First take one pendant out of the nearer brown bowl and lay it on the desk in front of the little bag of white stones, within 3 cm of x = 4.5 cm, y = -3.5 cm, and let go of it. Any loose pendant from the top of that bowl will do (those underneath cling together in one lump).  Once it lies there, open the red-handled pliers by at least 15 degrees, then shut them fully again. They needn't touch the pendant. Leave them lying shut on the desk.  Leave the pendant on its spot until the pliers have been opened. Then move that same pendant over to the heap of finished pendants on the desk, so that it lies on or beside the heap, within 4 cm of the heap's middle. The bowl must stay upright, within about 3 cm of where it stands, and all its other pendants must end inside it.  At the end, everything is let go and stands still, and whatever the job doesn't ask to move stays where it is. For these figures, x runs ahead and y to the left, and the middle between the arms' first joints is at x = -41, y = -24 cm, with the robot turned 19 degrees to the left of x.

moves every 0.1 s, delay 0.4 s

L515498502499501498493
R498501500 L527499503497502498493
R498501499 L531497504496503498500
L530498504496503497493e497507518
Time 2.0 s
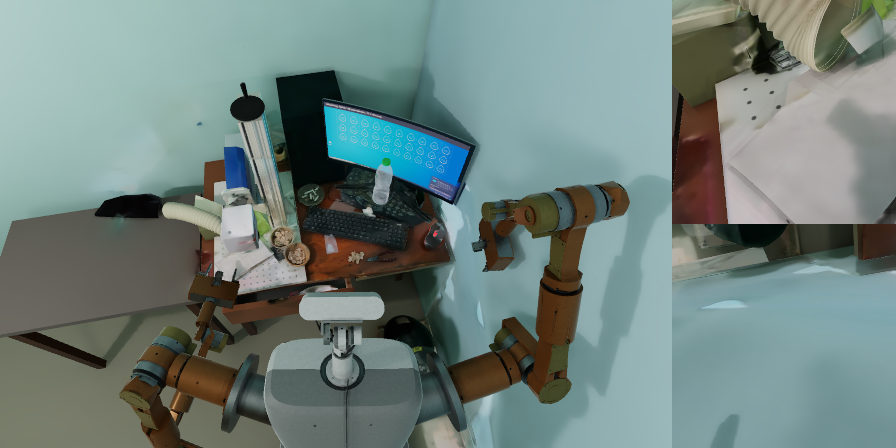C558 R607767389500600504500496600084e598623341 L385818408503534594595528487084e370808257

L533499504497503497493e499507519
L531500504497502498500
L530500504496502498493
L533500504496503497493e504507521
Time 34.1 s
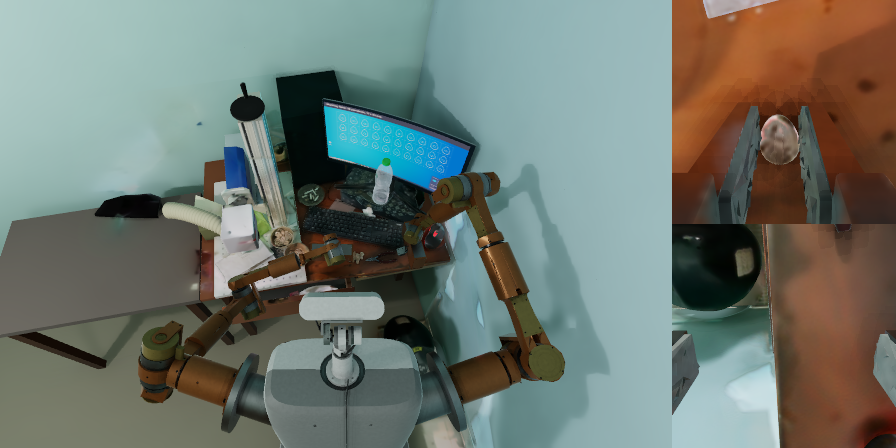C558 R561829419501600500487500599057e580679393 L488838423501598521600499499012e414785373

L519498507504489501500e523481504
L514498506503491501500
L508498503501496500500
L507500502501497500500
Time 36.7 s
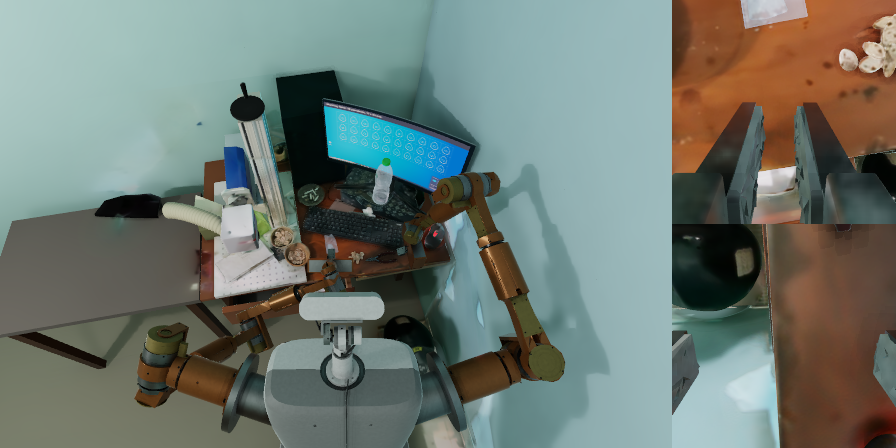C558 R561829419501600500487500599057e580679393 L485820412503585552600498499009e417803350

L477495493e493506487
L491499497e497503494
L498500499
hold
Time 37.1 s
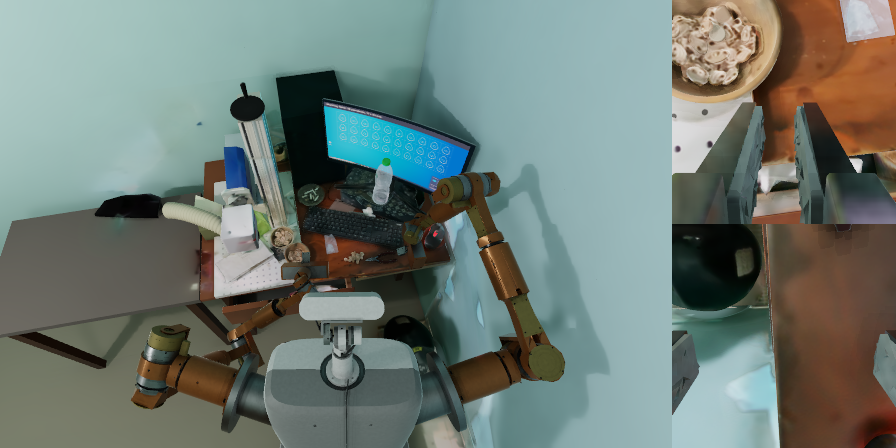C558 R561829419501600500487500599057e580679393 L464812407500581559600498503009e410811338

hold
hold
R491502502500500501500e500504501
R464506507500499502500e493514504
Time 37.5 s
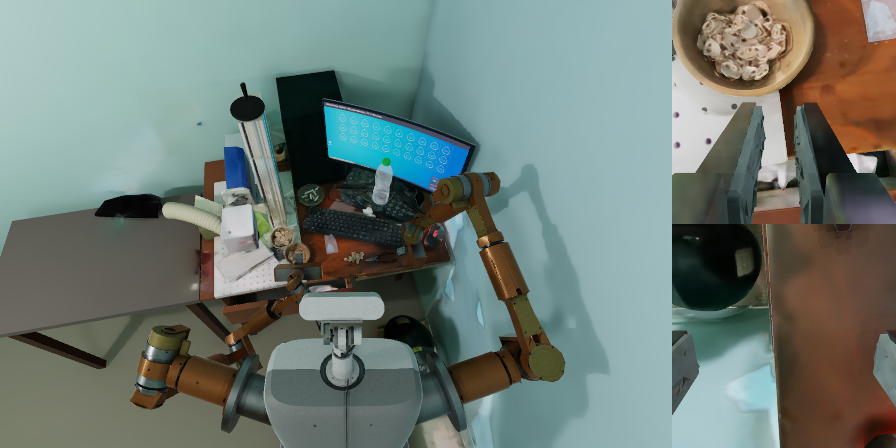C558 R561829419501600500487500599057e580679393 L460812406499581559600498504009e409812335

R433511512500499504500e484527506
R409513513500500506500e477538506
R401511512500503506500e474543505
R404507508499506506500e474545502
R421504504498507506500e477540500
R441503503498507504500e482533498
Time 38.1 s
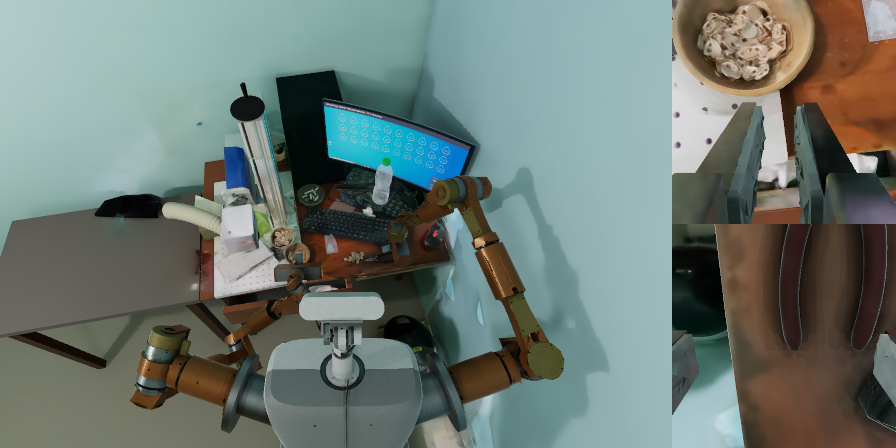C558 R542832423497600501487499599057e576686395 L460812406499581559600498504009e409812335

R467502500499505502500e489520498
R487501499e496508499
R498500499
hold
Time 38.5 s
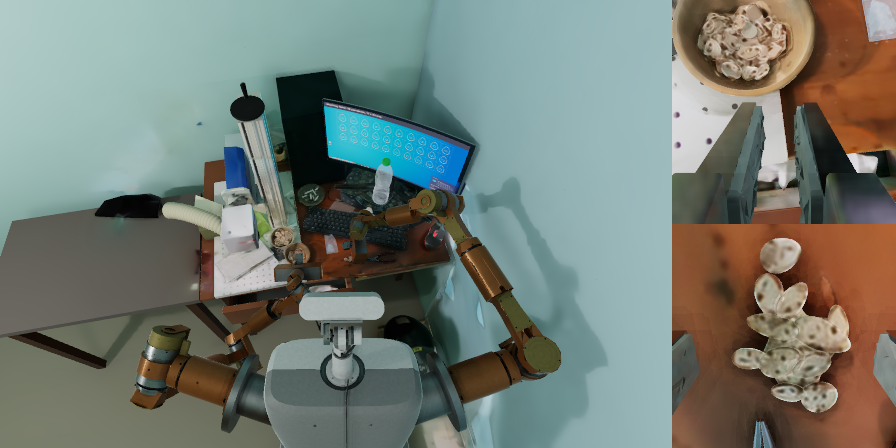C558 R505834427488599500495499600057e566703396 L460812406499581559600498504009e409812335

hold
hold
R500502500500500500476
R500504499500500500476
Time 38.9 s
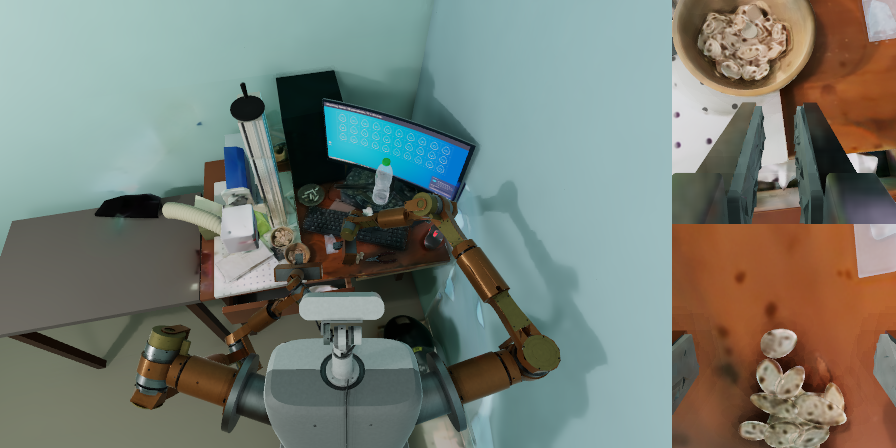C558 R498834427486599500498500600057e564707395 L460812406499581559600498504009e409812335

R500505499500500500492
R500505499
R501504499e493498497
R501503499e492496497
R500502499
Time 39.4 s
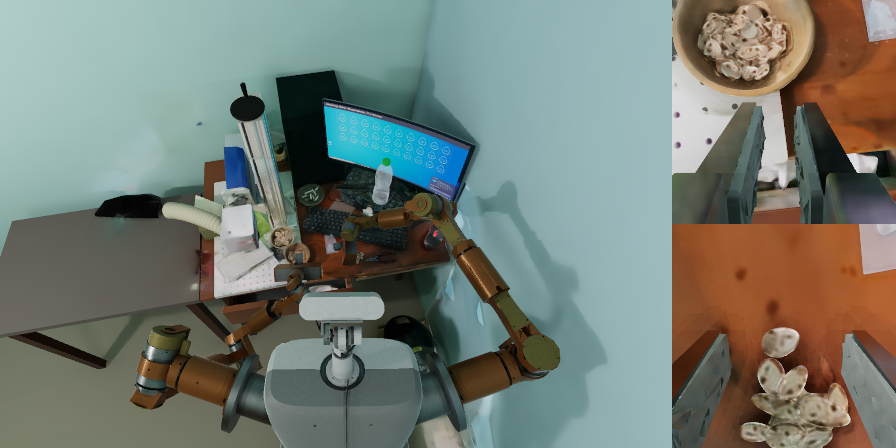C558 R499835427487599500499500600035e564708395 L460812406499581559600498504009e409812335

R499502499
hold
R500502500500500500493
R501503500500500500493
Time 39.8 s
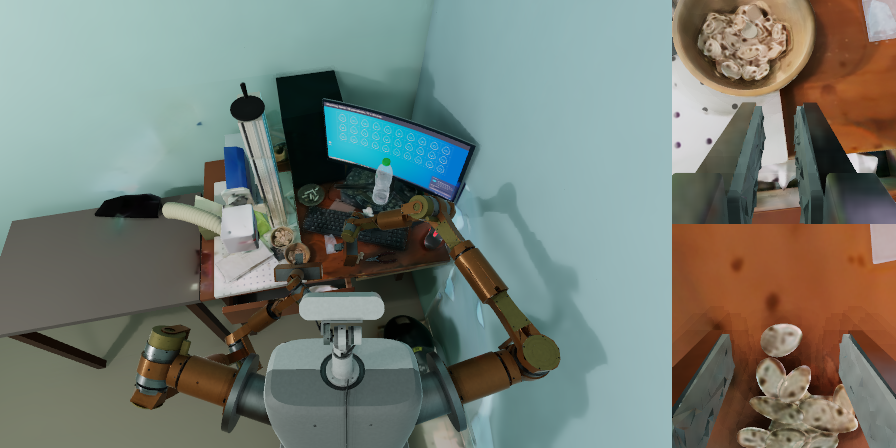C558 R499837427487599500499500600034e562708395 L460812406499581559600498504009e409812335

R500502499e493498497
R500502500e492497496
R499502500
R499502500
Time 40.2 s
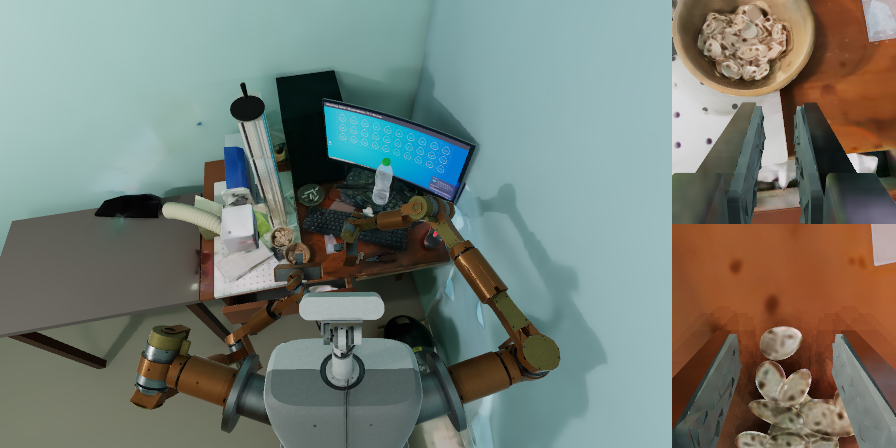C558 R499838427487599500499500600028e562708395 L460812406499581559600498504009e409812335

R500503500
R500503499
R500502499
R500502500
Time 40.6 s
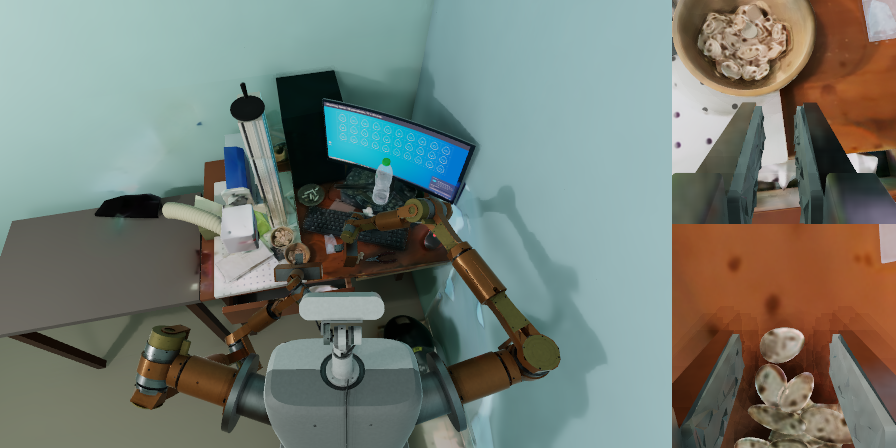C558 R499839427487599500499500600027e560708394 L460812406499581559600498504009e409812335

hold
Re495498498
Re495498498
hold
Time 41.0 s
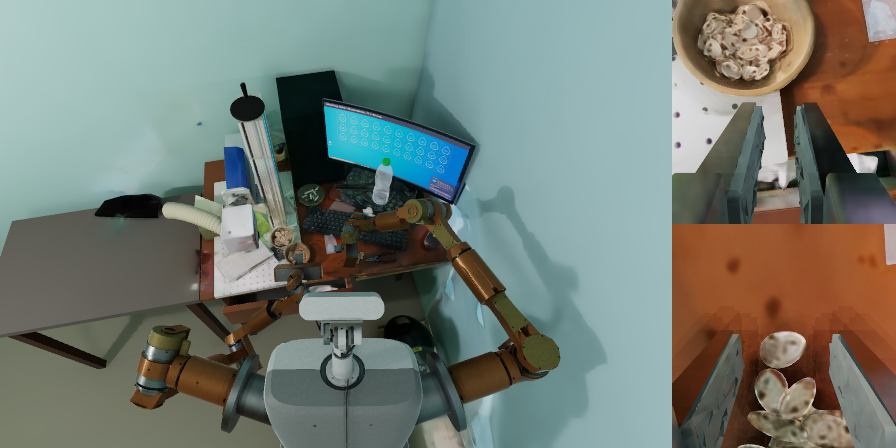C558 R499840427487599500499500600027e559708394 L460812406499581559600498504009e409812335

hold
hold
hold
R499501500
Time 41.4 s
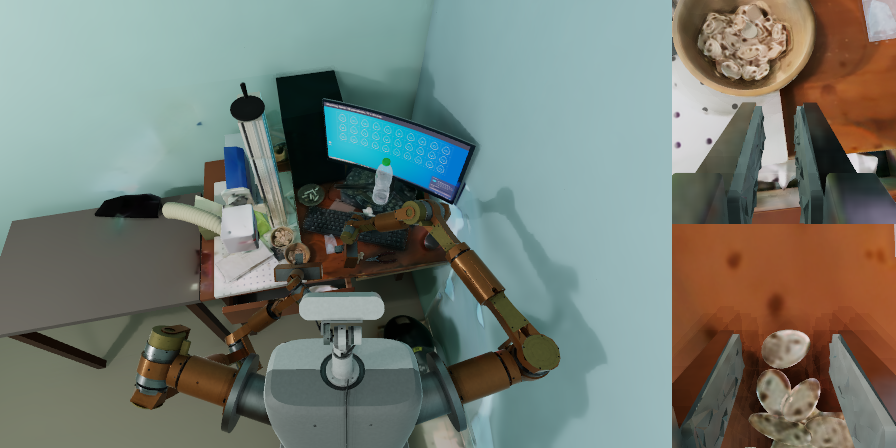C558 R499840426487599500499500600027e559708393 L460812406499581559600498504009e409812335

hold
R499502499
R499503500
R499503500
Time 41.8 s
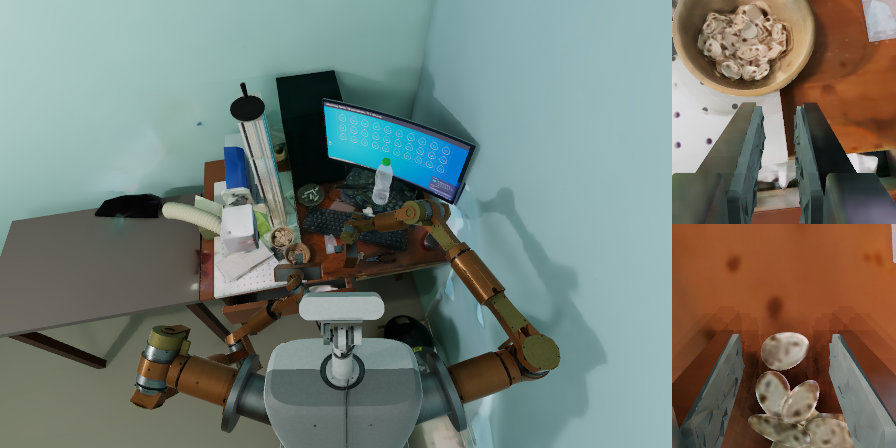C558 R499840427487599500499500600027e558708393 L460812406499581559600498504009e409812335

R499502500
R499502500
R500503500
hold
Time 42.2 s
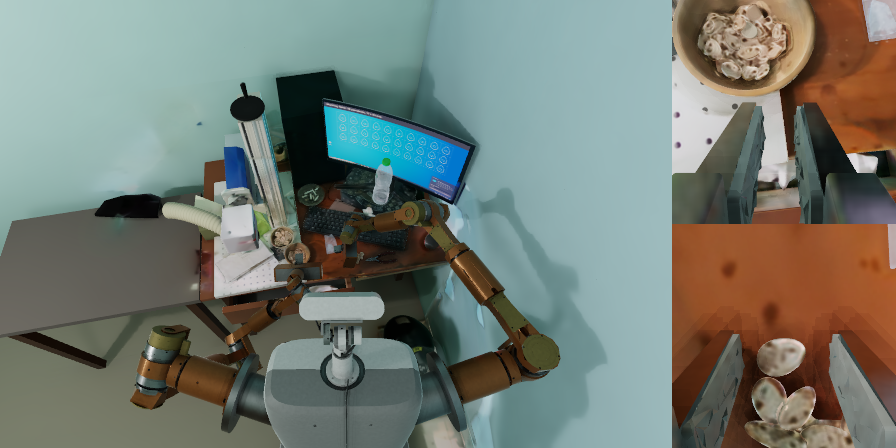C558 R499841427487599500499500600027e558709393 L460812406499581559600498504009e409812335

hold
Re495498498
Re495498498
hold
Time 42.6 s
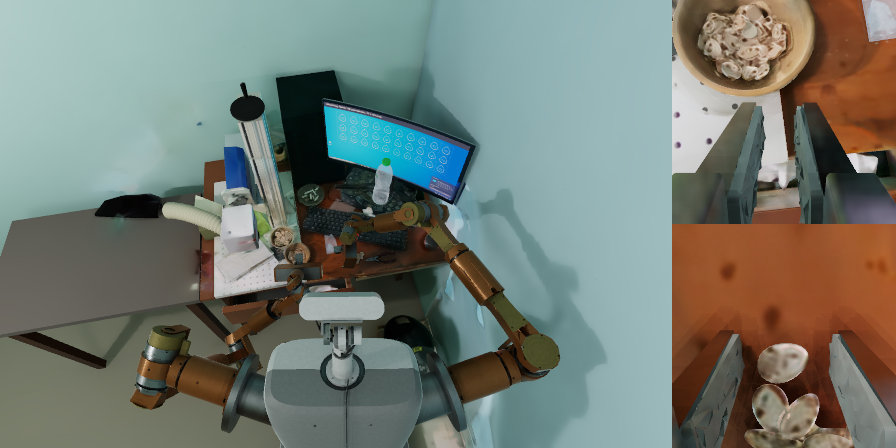C558 R499842427487599500499500600027e558709393 L460812406499581559600498504009e409812335

hold
hold
hold
R499500499
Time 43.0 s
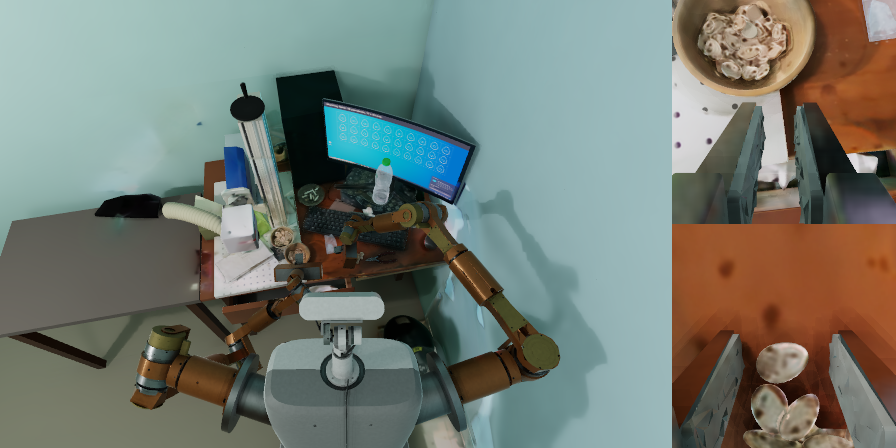C558 R499842427487599500499500600027e557709393 L460812406499581559600498504009e409812335

R498500499
R499499499500500500495
R500500500500500500495
R500500500500500500495
R500500500500500500495
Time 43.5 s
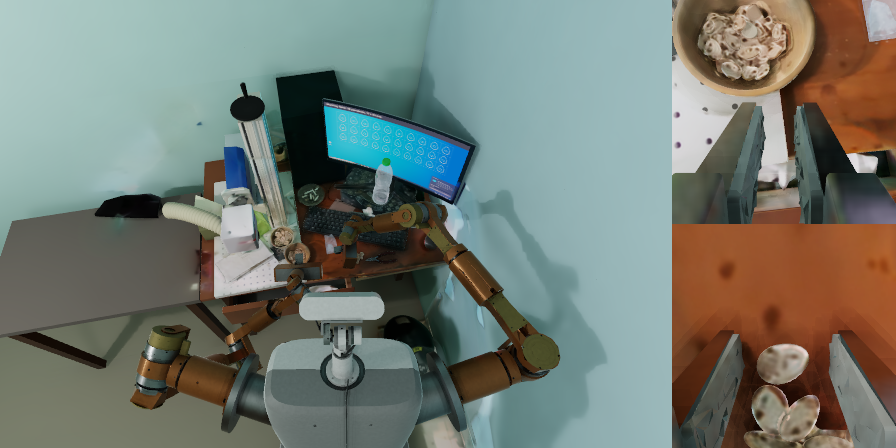C558 R499842426487599500499500600027e557709393 L460812406499581559600498504009e409812335

R500500500500500500495
R500500500500500500495
R500500500500500500495
R500500500500500500495
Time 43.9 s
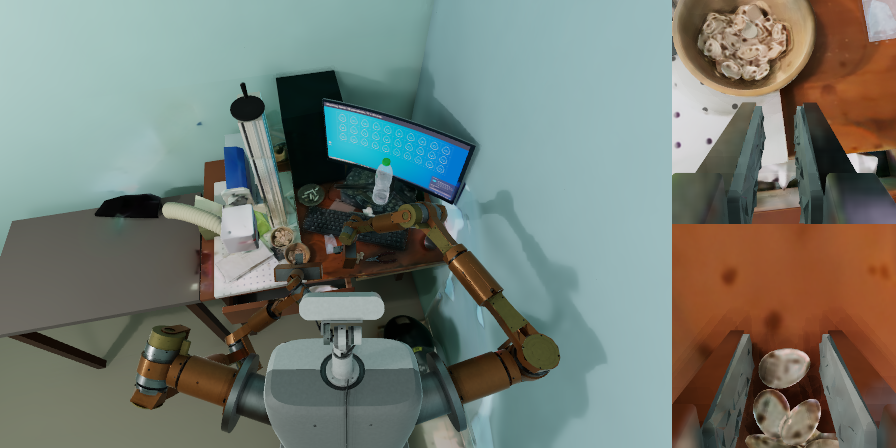C558 R498842426487599500499500600020e556709392 L460812406499581559600498504009e409812335

R500500500500500500495
R500500500500500500495
R500496500500500500507
R500491500
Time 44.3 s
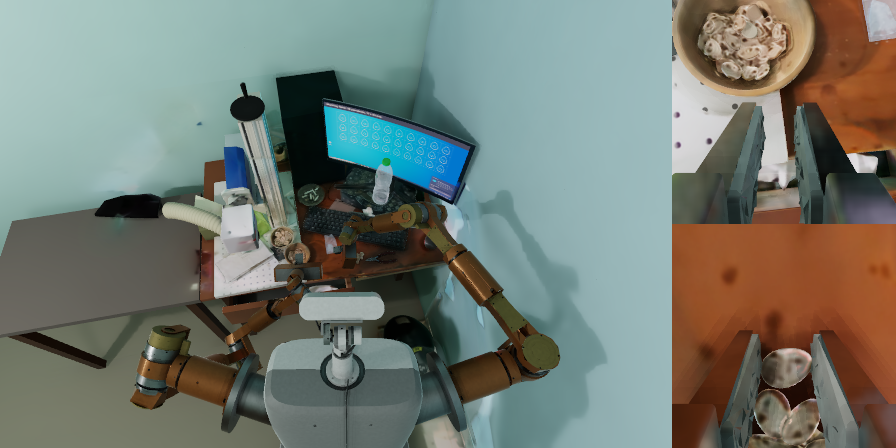C558 R498842426487599500499500600015e556709392 L460812406499581559600498504009e409812335

R504489502
R508490503
R507491502
R506496502
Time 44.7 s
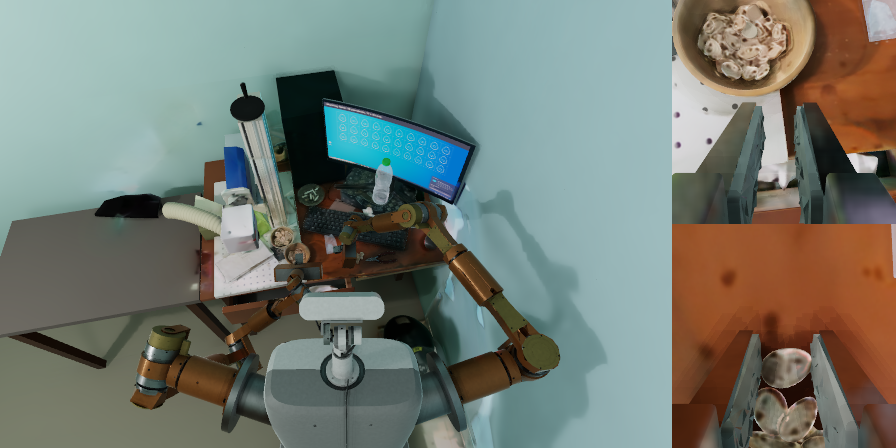C558 R498841427487599500499499600015e557708392 L460812406499581559600498504009e409812335

R507499502
R506500502
R506499502
R505499502
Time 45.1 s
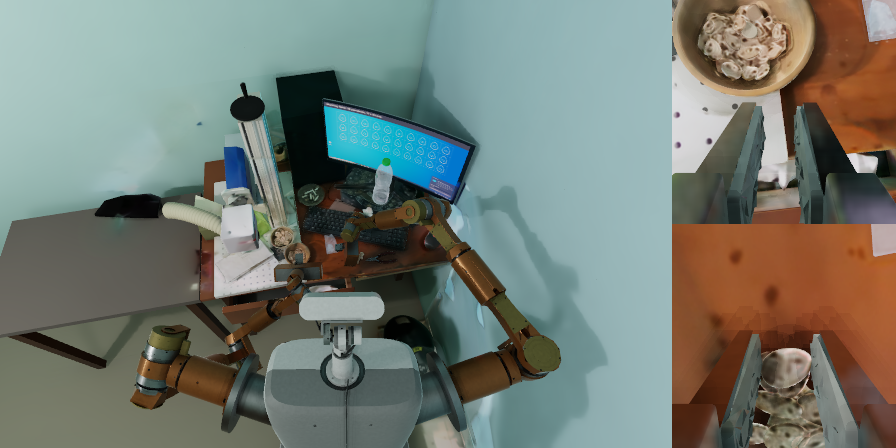C558 R500837427487599500498500600015e558704393 L460812406499581559600498504009e409812335

R504500501e498497499
R504500501e497497498
R504500502
R503500501
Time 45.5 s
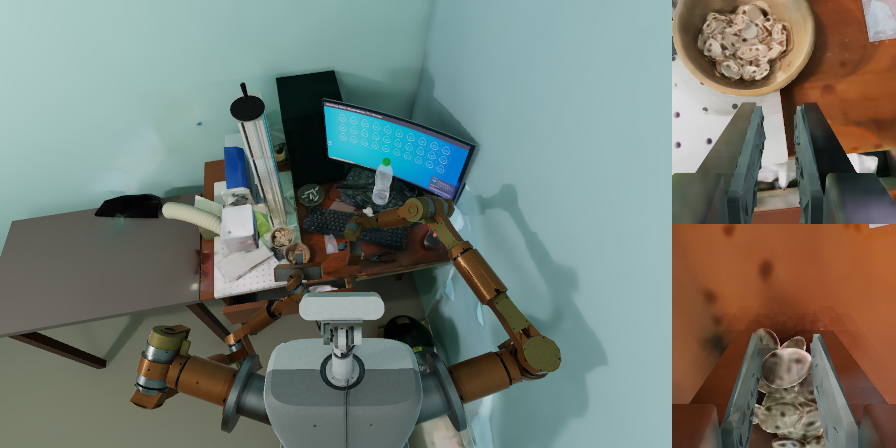C558 R503837428487599500499500600015e560704393 L460812406499581559600498504009e409812335

R503500501
R503500501
R503500501
R502500500
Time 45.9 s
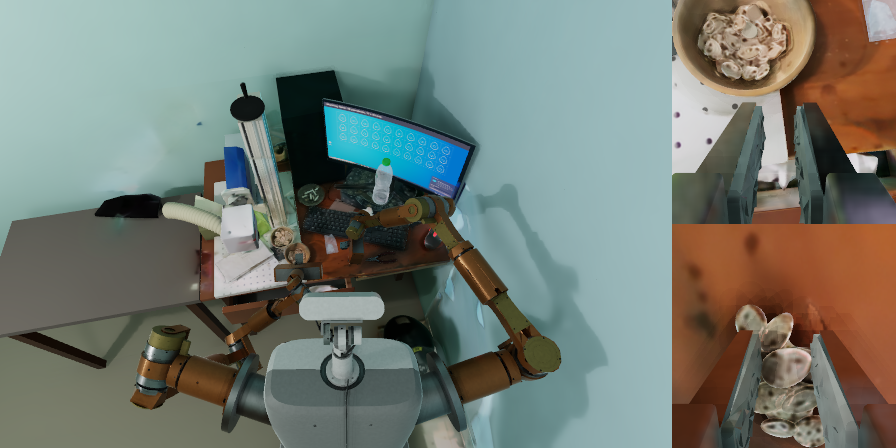C558 R505837429487599500499499600015e560703393 L460812406499581559600498504009e409812335

R502500500
R503500501
R503500501
R502500501
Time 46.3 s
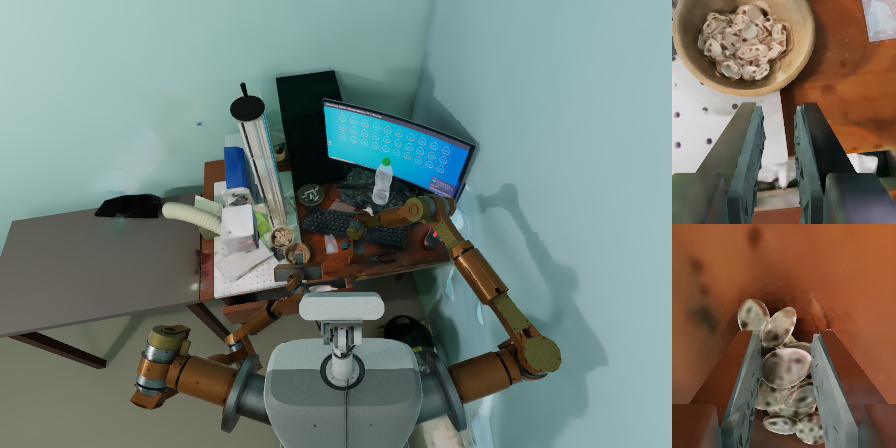C558 R505837428487599500498500600015e561702394 L460812406499581559600498504009e409812335

R502500501
R503500501
R502500501
R502500500
